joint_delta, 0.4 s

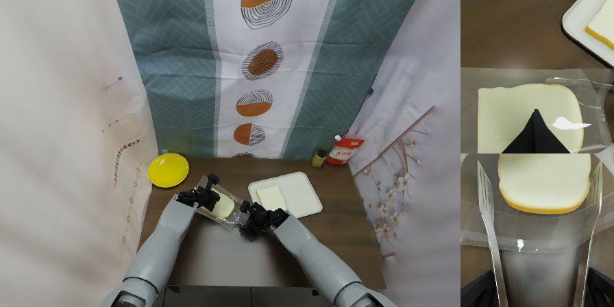R joints -11 -11 33 54 12 -8 33, 518 -16 24, 31 58 -76, 88 -48 0, 85. L joints 11 13 -21 -59 1 21 31, 598 108 84, 46 -51 -73, -62 -77 15, 0. Torso joints -30. Base. Camera 159 59 1003, 59 -1 -81, -1 -100 1

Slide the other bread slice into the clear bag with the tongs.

R500500498506499490502488 B500500500
